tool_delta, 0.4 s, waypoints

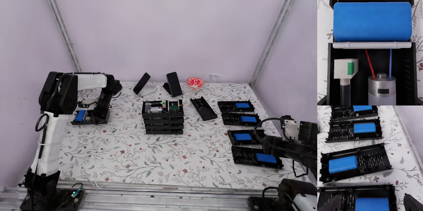R 444 535 369, 13 67 74, 98 0 -17, 81. L -335 623 607, -47 88 -2, -4 1 100, 93. Camera 643, -1 67 74, 100 1 0

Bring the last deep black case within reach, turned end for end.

R500500500500500500499 L502501496499499499501
